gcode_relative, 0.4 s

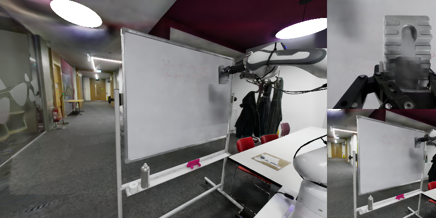R 530 -32 793, 97 -3 -26, 3 100 0, 56. Camera -37 808 639, 86 -50 -14, -50 -87 4

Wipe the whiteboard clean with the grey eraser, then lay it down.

G91 G1 X6.8 Y14.9 Z19.2 A-0.1 B-2.2 C-0.2 S16.0
